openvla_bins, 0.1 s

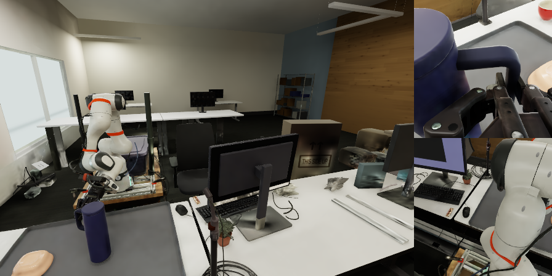R -599 371 915, -21 68 -71, -96 -2 27, 14. Camera 813, 0 -96 -28

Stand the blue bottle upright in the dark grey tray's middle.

128 130 129 128 128 128 1
